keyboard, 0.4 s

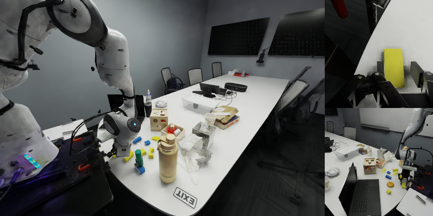R -311 564 515, -53 80 27, 45 -1 89, 47. Camera 584, -1 44 90, 100 1 0

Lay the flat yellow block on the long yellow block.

> x44
